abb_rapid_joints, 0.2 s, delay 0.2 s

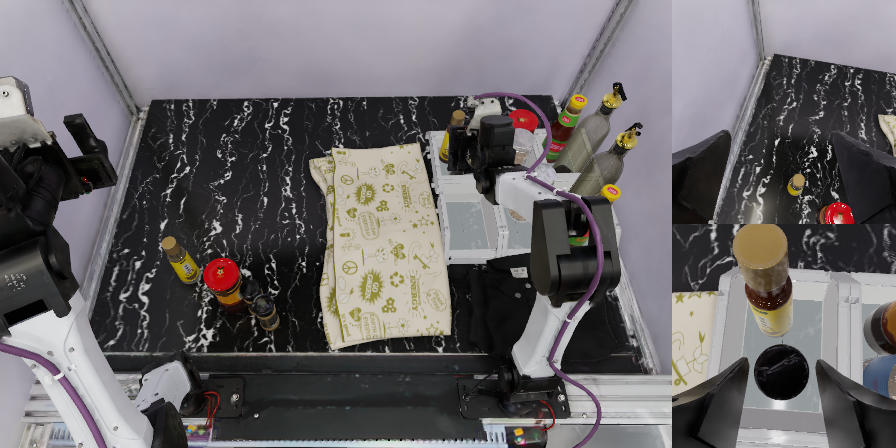R joints 5 107 66 11 0 0, 514 -262 99, 86 7 -50, 9 -100 0, 58. L joints 25 57 100 -55 13 3, 230 380 462, 96 21 -20, 22 -98 1, 86. Camera -177 6 953, 51 2 -86, 0 -100 -2
T_ROB_R: MoveAbsJ [4.7,107.2,66.0,10.7,-0.1,-0.3], vmax, fine, tool0;
T_ROB_R: g_MoveTo 57.7;
T_ROB_L: MoveAbsJ [25.0,56.6,100.1,-55.4,13.2,2.7], vmax, fine, tool0;
T_ROB_L: g_MoveTo 86.4;

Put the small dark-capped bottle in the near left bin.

T_ROB_R: MoveAbsJ [5.3,93.3,59.9,2.4,0.0,-0.2], vmax, fine, tool0;
T_ROB_R: g_MoveTo 58.2;
